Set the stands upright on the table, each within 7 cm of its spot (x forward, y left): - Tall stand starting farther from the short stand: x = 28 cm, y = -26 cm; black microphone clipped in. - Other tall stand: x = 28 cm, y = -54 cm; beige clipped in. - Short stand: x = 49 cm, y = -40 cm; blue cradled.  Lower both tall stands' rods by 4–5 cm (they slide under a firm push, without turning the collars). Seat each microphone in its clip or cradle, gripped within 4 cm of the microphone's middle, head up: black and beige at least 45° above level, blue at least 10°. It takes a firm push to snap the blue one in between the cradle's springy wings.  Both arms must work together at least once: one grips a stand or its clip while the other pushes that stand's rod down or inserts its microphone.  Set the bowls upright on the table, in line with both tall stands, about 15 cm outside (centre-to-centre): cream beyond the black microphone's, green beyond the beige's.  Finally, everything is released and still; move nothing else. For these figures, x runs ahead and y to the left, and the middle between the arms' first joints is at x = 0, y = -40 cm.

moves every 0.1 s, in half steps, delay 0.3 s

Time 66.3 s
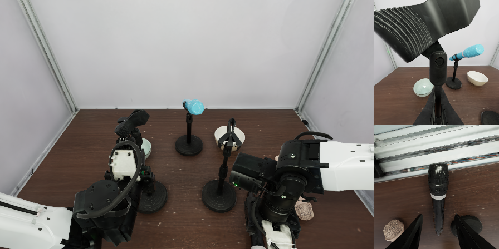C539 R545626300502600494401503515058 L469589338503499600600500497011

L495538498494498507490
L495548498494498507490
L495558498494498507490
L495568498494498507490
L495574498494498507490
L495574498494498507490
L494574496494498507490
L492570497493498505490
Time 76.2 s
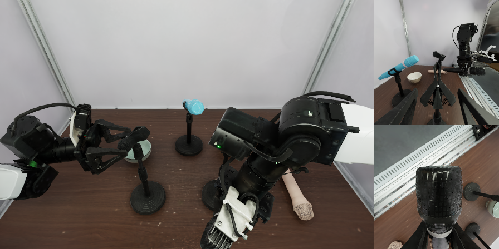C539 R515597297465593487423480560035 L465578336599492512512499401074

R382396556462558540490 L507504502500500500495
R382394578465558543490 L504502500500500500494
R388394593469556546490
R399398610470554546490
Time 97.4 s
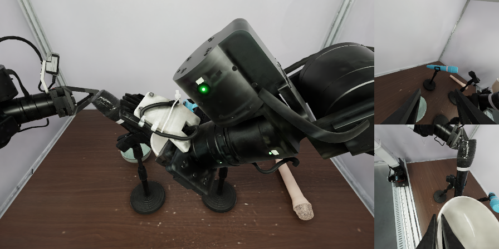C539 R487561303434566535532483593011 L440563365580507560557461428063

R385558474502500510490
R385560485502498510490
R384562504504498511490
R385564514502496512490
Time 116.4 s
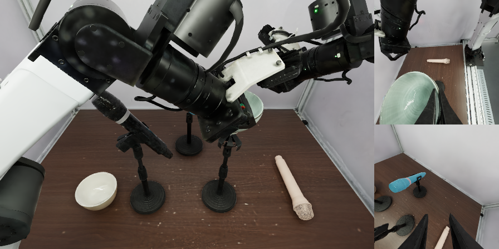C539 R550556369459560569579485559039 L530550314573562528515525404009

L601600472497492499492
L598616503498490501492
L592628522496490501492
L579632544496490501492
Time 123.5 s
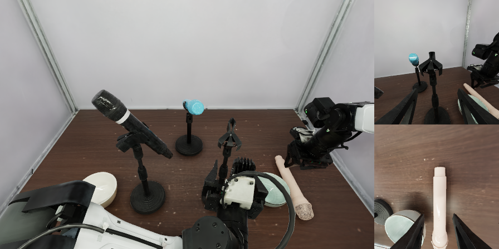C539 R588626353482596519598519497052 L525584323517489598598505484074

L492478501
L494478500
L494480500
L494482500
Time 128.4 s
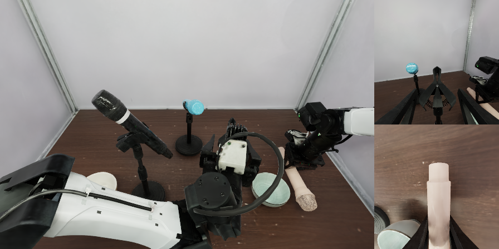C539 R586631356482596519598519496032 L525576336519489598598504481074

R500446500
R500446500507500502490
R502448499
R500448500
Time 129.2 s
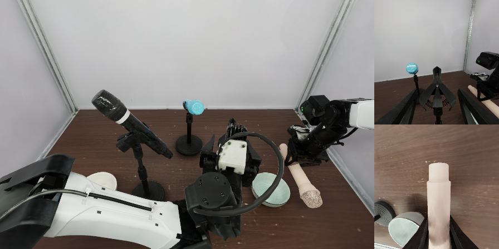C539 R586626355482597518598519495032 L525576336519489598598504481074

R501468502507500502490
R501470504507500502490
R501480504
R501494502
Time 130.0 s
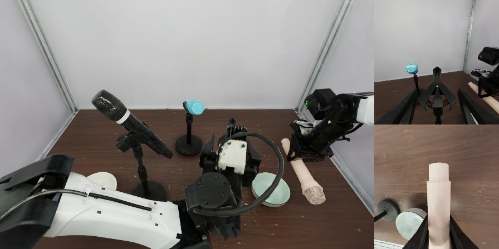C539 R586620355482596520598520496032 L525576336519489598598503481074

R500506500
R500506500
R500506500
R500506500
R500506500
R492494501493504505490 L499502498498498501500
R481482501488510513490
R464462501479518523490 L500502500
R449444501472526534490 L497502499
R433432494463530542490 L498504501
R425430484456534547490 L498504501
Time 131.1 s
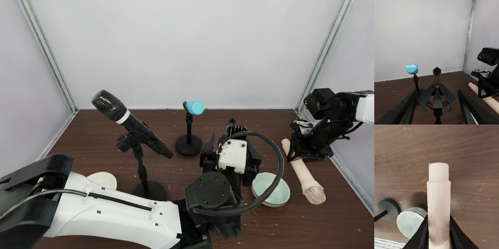C539 R586620355481596518598521494032 L525576336519489598598503481074

R418432476449536552490 L500504500496498501494
R413432469446538553490 L500502500498498501494
R409430469442536555490 L500500500498500501491
R405426470442536555490 L500498500500500500495
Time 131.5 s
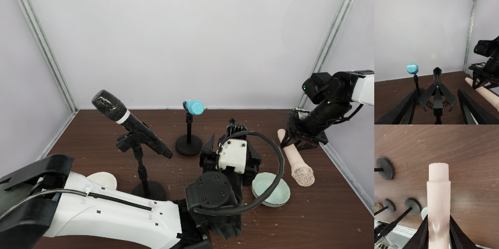C539 R579610359467594513591535478032 L525576336518489598598503482074

R402422474442534555490 L499500498500500500490
R400418474440534555490 L499498496500500500493
R400416479440534555490 L497500493500500500489
R399414483437534554490 L499500492500502500493
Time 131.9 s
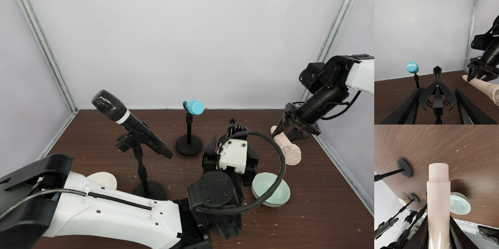C539 R568601359448585502576547456032 L525577336518490598598504482064

R397418488437530552490 L498502490500500500487
R395420494435528553490 L496502491500500500489
R392434499438524550490 L496502489500500500484
R390444499438520545490 L496504489502500499489
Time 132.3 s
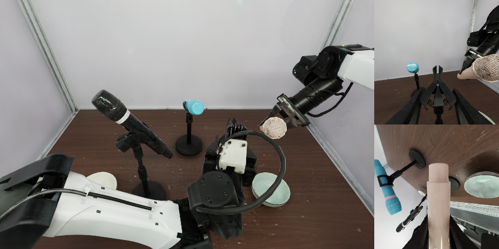C539 R556591358430571494557550434032 L524577336517490598598503483055

R396458504447514540490 L495504487502500499485
R401466510455510534490 L494504485502502499490
R418474510464506529490 L495504487502502499483
R433478509471504524490 L496504489502502499488
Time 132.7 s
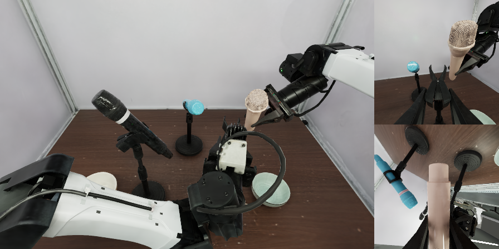C539 R542585358418556486540538417032 L524577336517491598599503483040

R453478505482502520490 L495502491502502499469
R468476501488500518490 L497502493502502499472
R480476499493498516490 L495502493502502499472
R483480496494498513490 L497502493501502502472
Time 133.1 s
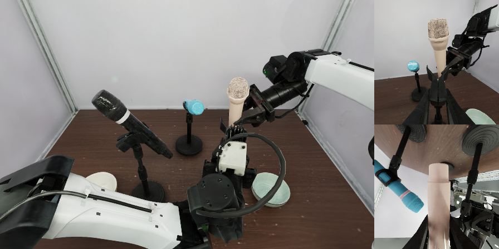C539 R532585359413546482533528410032 L524577335517491598599503483028

R485482495494496513490 L500502494
R485482495494496513490 L500500496
R487484494495496510490 L500500496
R492488495497498508490
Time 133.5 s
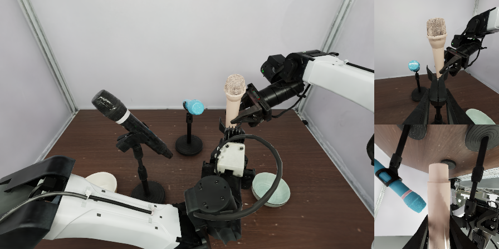C539 R530584360412544482531527409032 L523578335517490598599502483028

R494492496
R499496498
hold
hold
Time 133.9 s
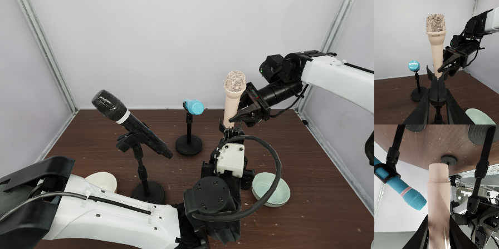C539 R529582359410540480531526409032 L523578335517490598598502483028

hold
hold
hold
hold
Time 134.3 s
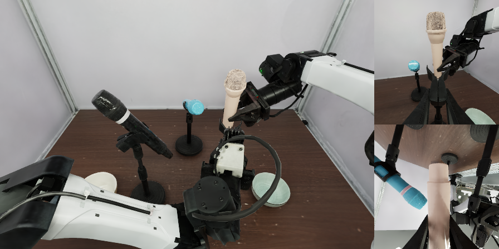C539 R528582360410539480531526409032 L523578335518490598598502483028

hold
hold
hold
hold
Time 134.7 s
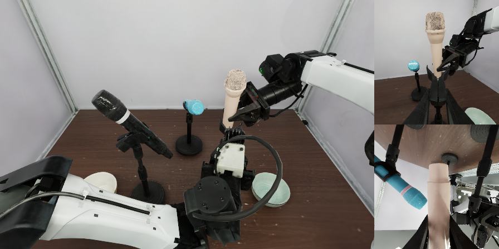C539 R528582360410539480531526409032 L523578335518490598598503482028

hold
hold
hold
R502500493
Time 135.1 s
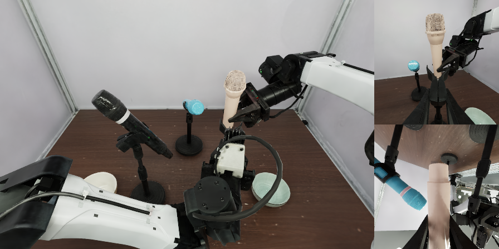C539 R528582359410539480531525408032 L523578335518490598598503482028

R502504489503502497490
R500508477
R497508471507502497490
R493508466507502497490
R490508468508502499490
R488506481508502499490
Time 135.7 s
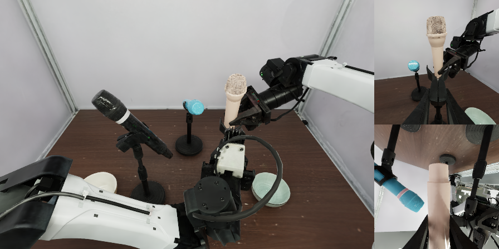C539 R529584357410539480531524408032 L523578334518490598598503482028

R489506487506502500490
R490506491
R491508488
R491506488
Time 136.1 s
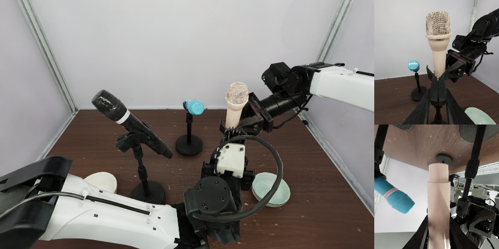C539 R529585351410539481531526408032 L523578334518490598598503482028

R491504488
R491504488
R494504490
R494502496
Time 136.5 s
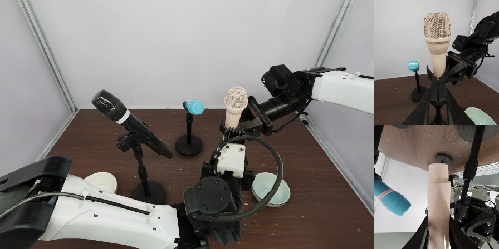C539 R528587349410539481530526408032 L524578334518490598598503482028

R496500500
R494502502
R496502501
R496502501
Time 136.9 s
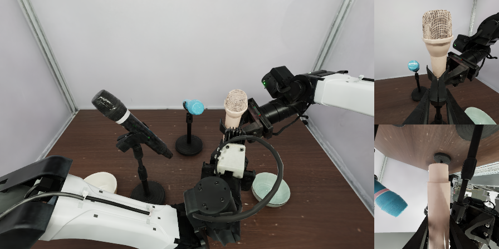C539 R528587347410539481530526408032 L524578334518490598598503482028

hold
hold
hold
hold
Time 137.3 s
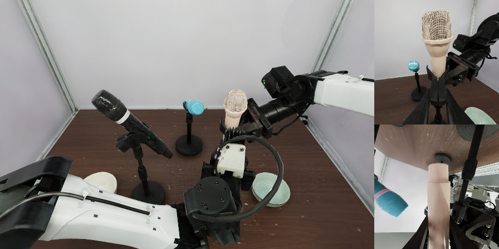C539 R527587347410539482530527408032 L524578334518490598598503482028

hold
hold
hold
L501500502500498500536
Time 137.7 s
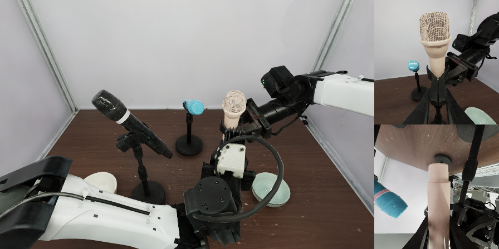C539 R527587347410540482530527409032 L524578334518490598598503482028

L500500500500498500536
L500500500501500497534
L504496499500502489500
R500498500500498500524 L504496499501504485500
R502498499500500500524 L504496499501504485500
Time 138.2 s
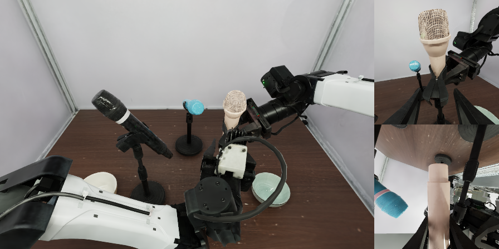C539 R527587347410540482530527409032 L523578334517491598598509484061

R502498499500500500523 L501496487501504485500
L499498475499502487500
L496504452501502491500
L492510435
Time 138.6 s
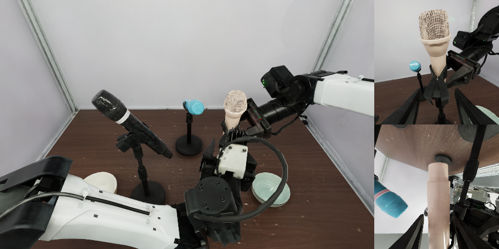C539 R527587347410540482530527409054 L523578334517491598598508484063

R511494502 L484516425
R521490505 L479520422
R536482510 L475520437
R549478515 L475520447
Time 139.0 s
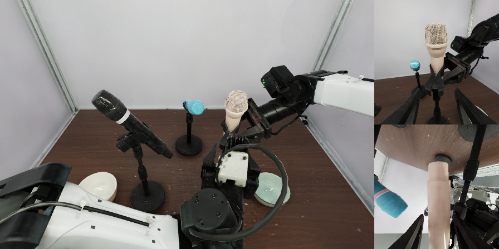C539 R527587347410540482530527409054 L523577327518489598598503482063

R562478517 L480522471500496504500
R566482515 L487524488498496507500
R562492510489496500500 L493528498499496509500
R557498508487496501500 L496526501499498509500
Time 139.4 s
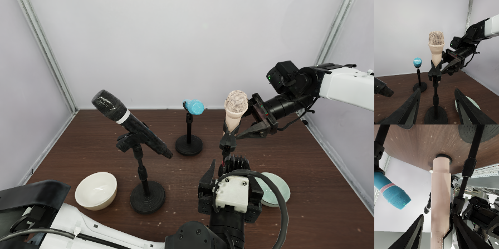C539 R531583348410541484530531410054 L521576317519489598598500481063

R548504503485496501500 L498524501499498509500
R540504497485496501500 L501524502500498511500
R525504497488496502500 L501522502499498509500
R513508499488498502500 L503518501501500508500
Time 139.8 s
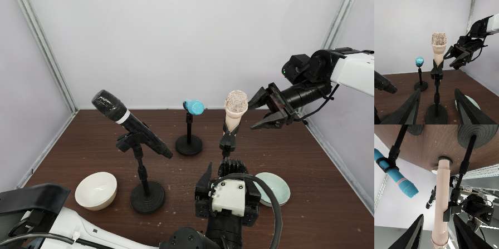C539 R541578351410542486530533410054 L520577316517489598598499482063

R505514502488500502500 L503514501
R502514506488500502500 L503508501
R503514507489502504500
R502514510491502504500
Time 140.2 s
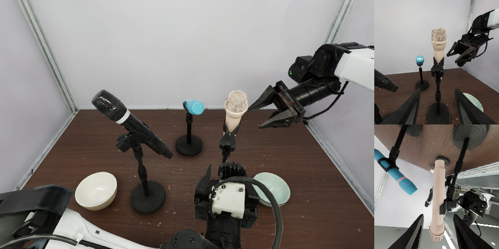C539 R544577350411542484532532411054 L520579316517490598599502483063

R502514510491502504500 L500496500
R503512507492502501500 L502496499
R501508502 L502496499
L502496499
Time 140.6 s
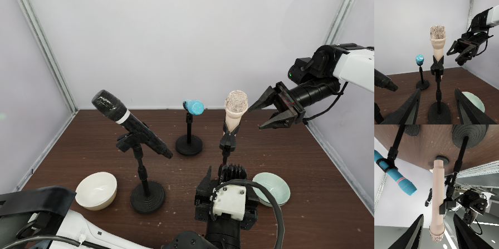C539 R545578351411541483531530410054 L520580316517490598598504483063

L500496500
L500496500
L500496500
L502496499
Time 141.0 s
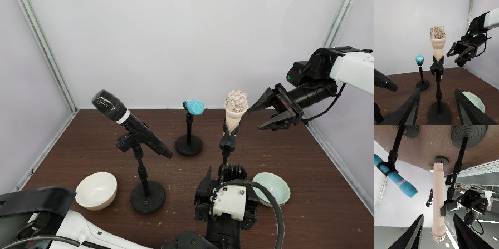C539 R545579351410540482531528409054 L520580316517490598598504483063

hold
hold
hold
hold
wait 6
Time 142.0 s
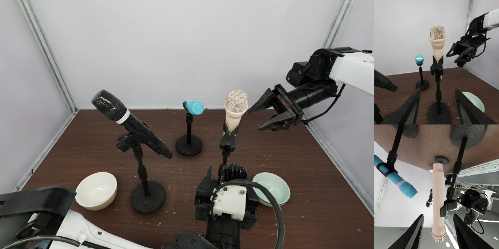C539 R545579351410540482531527409054 L520580316518490598598504483063

done
